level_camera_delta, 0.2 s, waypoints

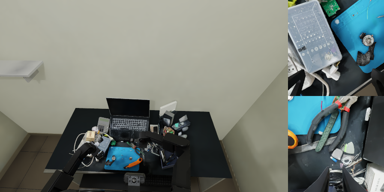R -26 1165 511, 0 100 2, 8 -2 100, 18. L -393 1127 453, 22 94 26, 77 0 -64, 99. Camera 1257, -1 72 69, 100 2 0

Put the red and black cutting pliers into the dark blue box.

R454518520499512500501 L500500500500500500500
